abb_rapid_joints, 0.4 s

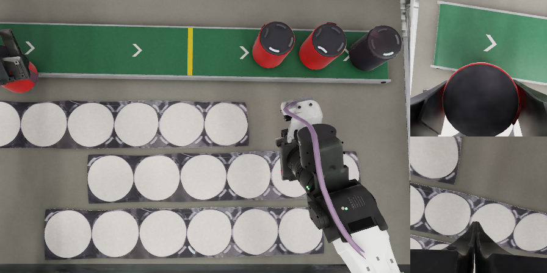R joints 17 86 68 -38 3 3, 347 -208 139, 52 11 -85, 22 -97 0, 0. L joints 9 119 100 -27 -1 0, 536 396 124, 67 12 -73, 17 -99 0, 81. Camera 303 -12 878, 10 -3 -99, 1 -100 3
T_ROB_R: MoveAbsJ [16.7,86.4,67.8,-38.3,3.0,2.6], vmax, fine, tool0;
T_ROB_R: g_MoveTo 0.0;
T_ROB_L: MoveAbsJ [9.2,118.7,99.9,-27.1,-0.5,-0.1], vmax, fine, tool0;
T_ROB_L: g_MoveTo 80.6;

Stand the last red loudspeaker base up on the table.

T_ROB_R: MoveAbsJ [19.7,78.9,58.6,-43.6,1.7,1.0], vmax, fine, tool0;
T_ROB_L: MoveAbsJ [7.7,103.4,84.8,-21.1,1.0,0.9], vmax, fine, tool0;
T_ROB_L: g_MoveTo 59.6;
